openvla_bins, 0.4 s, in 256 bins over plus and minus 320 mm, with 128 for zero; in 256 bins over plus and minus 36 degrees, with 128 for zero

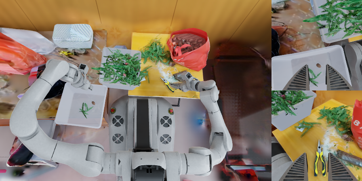R 277 -63 1354, -45 -15 88, 72 -64 26, 59. L -309 -18 1196, 1 20 98, 96 27 -7, 48. Camera 1333, 0 -36 -93

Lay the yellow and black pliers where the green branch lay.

done
